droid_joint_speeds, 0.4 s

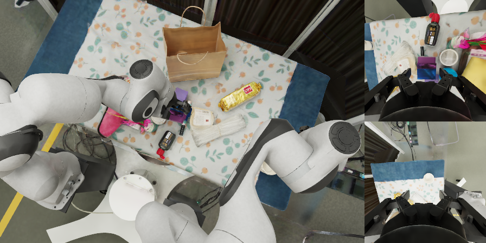R joints -11 -24 -19 -141 -9 118 22, 356 -472 295, 0 0 -100, -100 3 0, 85. L joints -13 9 -26 -144 -32 159 121, 381 -74 99, -2 -31 -95, -9 95 -30, 80. Camera 149 -208 1248, 17 8 -98, 40 -92 -1

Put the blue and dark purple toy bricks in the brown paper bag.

[0.00, 0.00, 0.00, 0.00, 0.00, 0.00, 0.00, 0.00, -0.05, 0.23, 0.00, 0.05, 0.02, 0.20, 0.00, 0.06]
